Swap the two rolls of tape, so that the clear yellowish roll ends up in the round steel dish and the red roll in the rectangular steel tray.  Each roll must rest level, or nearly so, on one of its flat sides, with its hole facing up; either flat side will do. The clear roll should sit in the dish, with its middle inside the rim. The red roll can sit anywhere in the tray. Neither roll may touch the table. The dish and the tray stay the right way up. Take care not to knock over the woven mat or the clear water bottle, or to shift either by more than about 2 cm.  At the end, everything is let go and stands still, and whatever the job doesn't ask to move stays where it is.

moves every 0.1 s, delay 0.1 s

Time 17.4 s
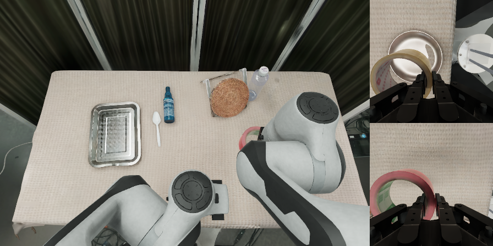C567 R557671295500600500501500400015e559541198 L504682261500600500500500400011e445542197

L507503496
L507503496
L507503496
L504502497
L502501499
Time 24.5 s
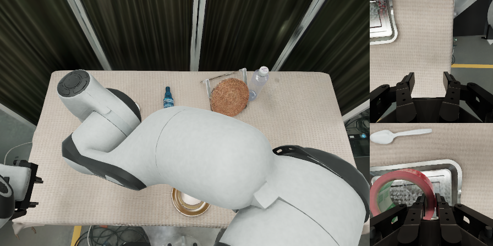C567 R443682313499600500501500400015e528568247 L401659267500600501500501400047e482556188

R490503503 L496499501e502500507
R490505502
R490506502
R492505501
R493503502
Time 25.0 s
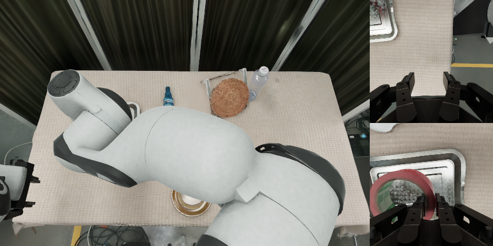C567 R438684314500600500501500400015e525572249 L400659267500600501500501400047e482556190

R493503502
R492504501
R494504501
R497502501
Le504502503
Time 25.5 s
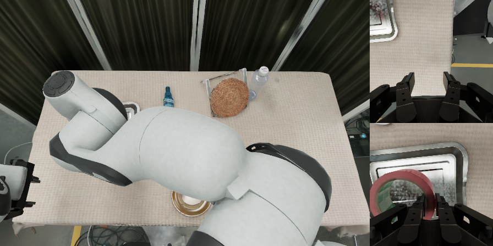C567 R435685315500600500501500400015e523574250 L400659267500600501500501400047e483556190

Le504502503
hold
hold
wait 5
R499511498
R499520497
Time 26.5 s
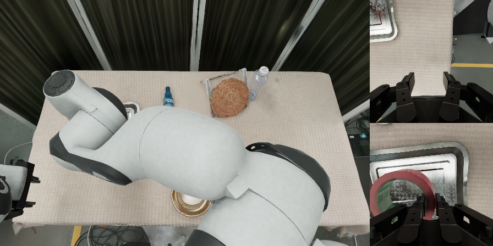C567 R435686315500600500501500400015e523575250 L400659267500600501500501400047e483557190

R499524497
R500513500
R500506501
R500507501
R500511500
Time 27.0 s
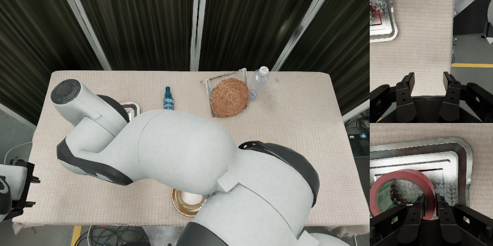C567 R434694314499600499501499400015e521578252 L400659267500600501500501400047e483557190

R500511500
R500507501
R500503501
R500504501
R500506501
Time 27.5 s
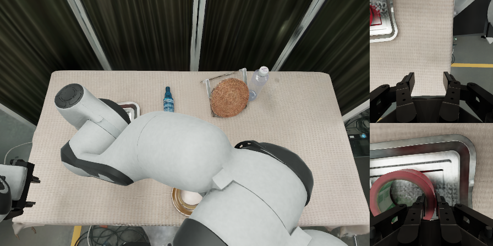C567 R434698313499600499501499400015e521580252 L400659267500600501500501400047e483557190

R500507501
R500505502
R500504501
R500504501
R500504501
R500504501
R500504501
R500504501
R500504501
R500504501501501499532
R500503501501501499532
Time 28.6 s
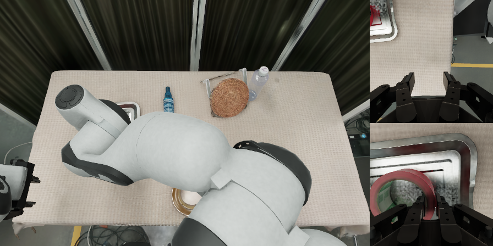C567 R434699314499600499500499400015e520581253 L400659267500600501500501400047e483557190

R501503501501500499532
R501500501500500500524
R501486501500500500515
R500475499500500500507
R501456497
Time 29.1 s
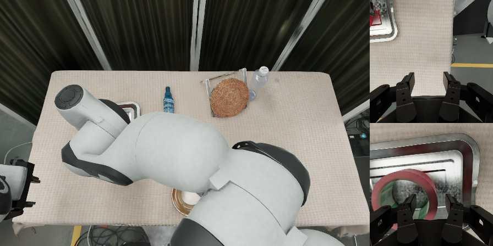C567 R434697315500600501500501400047e520580252 L400659267500600501500501400047e483557190

R502447497
R503443498
R502444498
R500470498
R500493498
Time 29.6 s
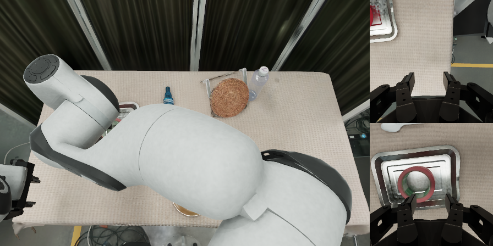C567 R434669314500600501500501400047e525569246 L400659267500600501500501400047e483557190

R501509498
R500504500
R501497500
R501498499
hold
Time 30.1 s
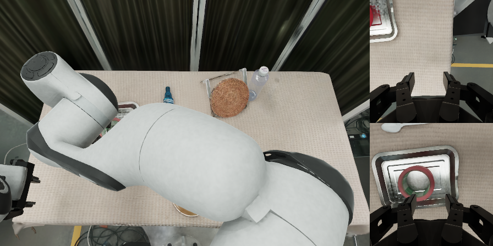C567 R434669314500600500500500400047e525569245 L400659267500600501500501400047e483557190

hold
hold
hold
hold
hold
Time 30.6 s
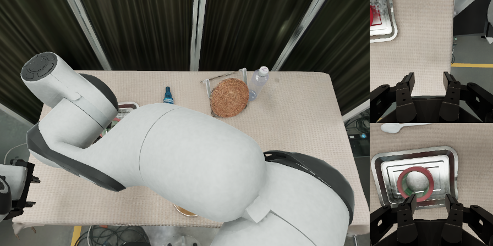C567 R434670314500600500500500400047e525569245 L400659267500600501500501400047e483557190

hold
hold
hold
hold
hold
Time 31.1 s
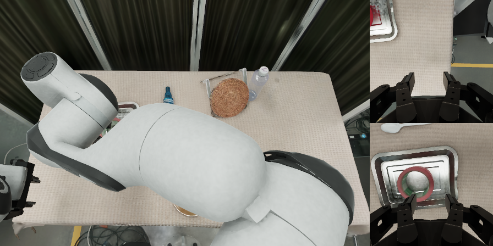C567 R434670314500600500500500400047e525569245 L400659267500600501500501400047e483557190

hold
hold
hold
hold
hold
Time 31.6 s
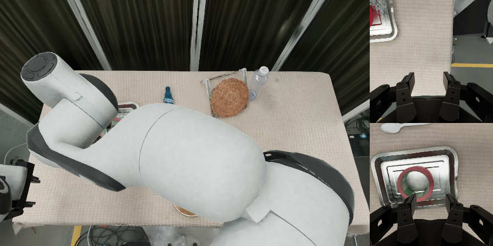C567 R434670314500600500500500400047e525569245 L400659267500600501500501400047e483557190

done
